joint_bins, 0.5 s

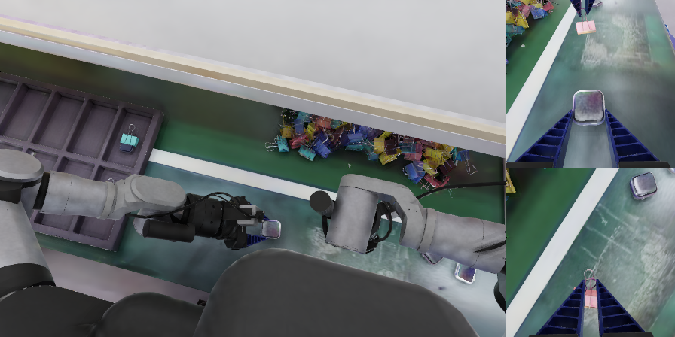R joints -68 -47 81 -113 -54 92 52, 304 -195 70, 16 -35 -92, -83 -55 7, 17. L joints -47 61 -91 -107 -18 -2 29, 254 26 43, 14 -80 -58, -99 -17 0, 45. Camera 130 26 876, 31 8 -95, 25 -97 0

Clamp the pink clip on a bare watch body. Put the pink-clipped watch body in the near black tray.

134 145 127 132 119 126 167 0 122 110 120 128 130 147 126 0
